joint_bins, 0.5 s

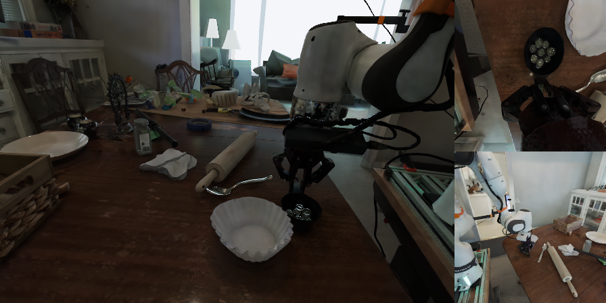R joints -26 5 31 -158 -10 163 98, 387 41 30, 0 0 -100, 100 9 0, 23. Camera 452 530 334, 19 -89 -42, -97 -23 5

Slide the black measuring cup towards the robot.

129 100 136 121 175 111 92 0
